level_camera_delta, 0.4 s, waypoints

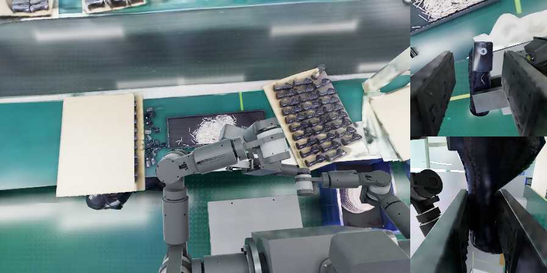R 100 946 162, -96 -27 6, -27 96 2, 17. L 114 891 213, -12 99 6, 96 13 -24, 32. Camera 1139, 0 96 27, 100 0 0

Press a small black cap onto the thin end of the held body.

R500500500500500500483 L501499501497510498501
